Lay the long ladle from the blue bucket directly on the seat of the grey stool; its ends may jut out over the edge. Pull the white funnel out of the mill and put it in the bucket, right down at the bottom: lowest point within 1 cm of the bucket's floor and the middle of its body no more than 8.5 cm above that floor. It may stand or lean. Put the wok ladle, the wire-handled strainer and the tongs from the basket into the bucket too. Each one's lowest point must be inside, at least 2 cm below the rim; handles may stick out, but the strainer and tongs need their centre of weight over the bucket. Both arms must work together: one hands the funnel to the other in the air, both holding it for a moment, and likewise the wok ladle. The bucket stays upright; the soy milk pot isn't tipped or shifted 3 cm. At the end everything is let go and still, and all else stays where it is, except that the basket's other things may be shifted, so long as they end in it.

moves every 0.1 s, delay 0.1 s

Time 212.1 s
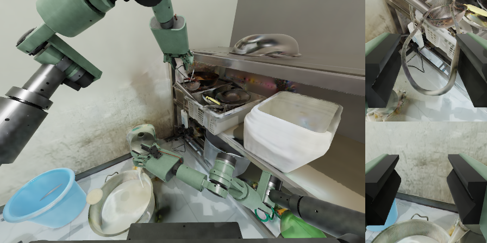C535 R449595336418516556557507582036e575633298 L496526388516568572597504475038e413504336 E500536

hold
L490510510497495499490e495504503
L459537536489484496490e482514511
L415574562479469493490e463528520
L370609573472454492490e448540524
L414570542483471496490e466526514
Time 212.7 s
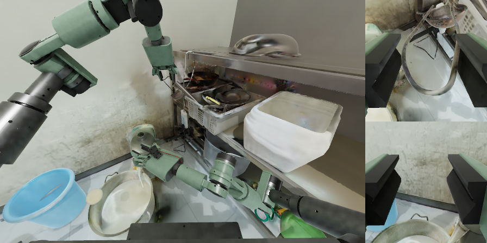C535 R449595336419516556557507582036e575633298 L463555411495585553598494519038e403512340 E500536

L395584529483465495490e459533512
L419565520487472496490e468525508
L377591509482460497490e456536507
L410567504487469497490e466526504
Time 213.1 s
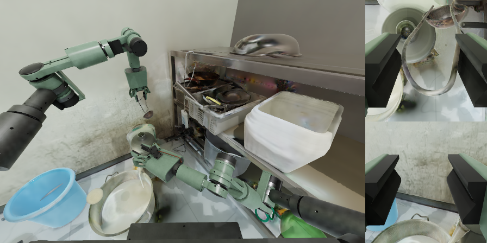C535 R450595336419516556558507581036e575633298 L423587420482595526576497565038e386525345 E500536

L368590485485457500490e453538500
L405563486490467499490e464526498
L369576463488458503490e453534493
L407554470492467501490e466524494
